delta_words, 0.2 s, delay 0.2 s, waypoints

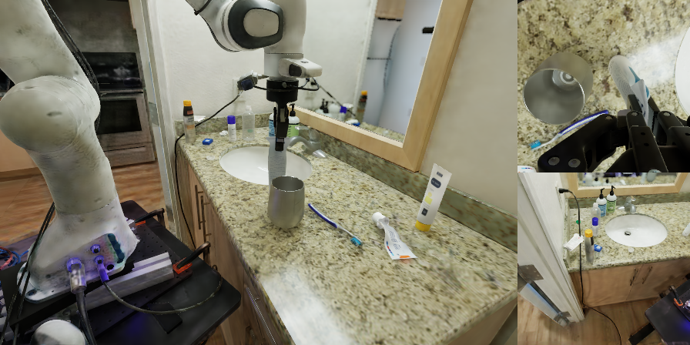R 57 221 629, 0 100 0, 1 0 100, 11. Camera 392, 1 43 90, 100 -2 0

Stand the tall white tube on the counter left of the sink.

R left 1 up 40 tipaway 0 close 11
